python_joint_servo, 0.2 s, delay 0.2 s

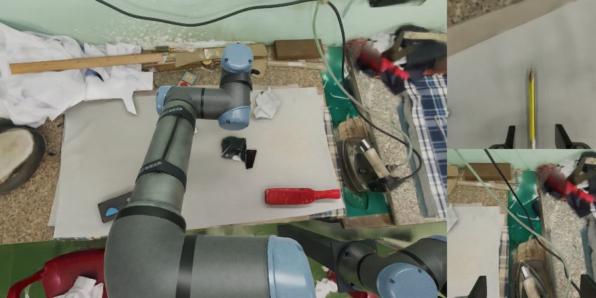R joints -73 -53 -112 -77 81 15, 376 -371 435, 50 -1 -87, -1 -100 1, 88. L joints -97 -115 -100 -56 90 15, 581 105 74, -1 0 -100, -37 -93 0, 41. Camera 268 184 850, 21 -6 -98, -8 -100 4
right.servo_j([-1.265, -0.923, -1.951, -1.338, 1.409, 0.269])
right.gripper.move(0.088)
left.servo_j([-1.684, -2.004, -1.740, -0.976, 1.574, 0.259])
left.gripper.move(0.041)

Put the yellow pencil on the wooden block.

left.servo_j([-1.684, -2.085, -1.795, -0.840, 1.574, 0.259])
left.gripper.move(0.028)
